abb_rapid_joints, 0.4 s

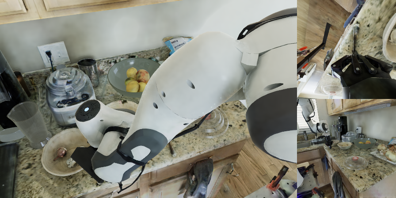R joints 63 30 -18 -119 -1 145 112, 429 383 25, 8 -15 -99, 90 43 1, 7. Camera 19 450 741, 65 -31 -69, -43 -90 0
MoveAbsJ [62.7,29.6,-18.3,-118.8,-0.7,145.0,111.6], vmax, fine, tool0;
g_MoveTo 7.4;

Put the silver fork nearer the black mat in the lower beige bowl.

MoveAbsJ [62.8,17.4,-19.9,-116.9,-3.9,131.3,108.0], vmax, fine, tool0;
g_MoveTo 0.3;
